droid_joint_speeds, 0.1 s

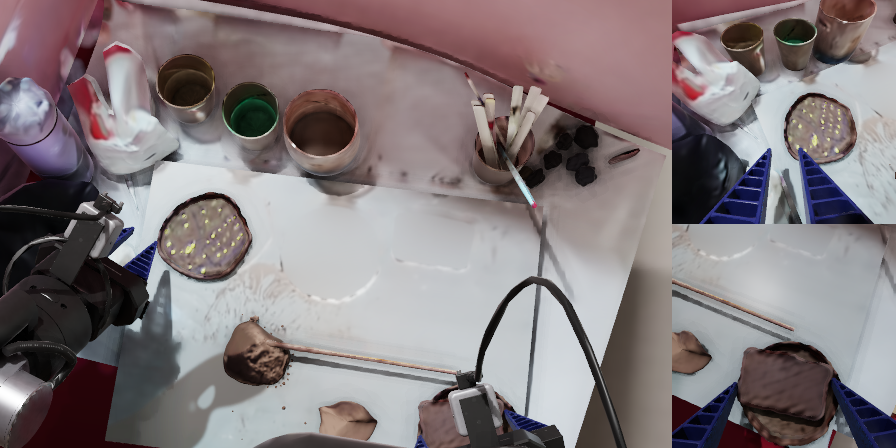R joints -21 -49 81 -113 16 54 -15, 218 -125 36, 50 24 -83, 42 -91 -1, 94. L joints 5 40 -25 -91 37 14 97, 364 250 56, 71 -30 -64, -40 -92 0, 29. Camera 127 0 1230, 24 4 -97, 15 -99 0

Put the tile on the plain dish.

[0.01, 0.06, 0.00, 0.13, 0.03, -0.07, 0.02, 0.49, 0.00, 0.00, 0.00, 0.00, 0.00, 0.00, 0.00, 0.73]
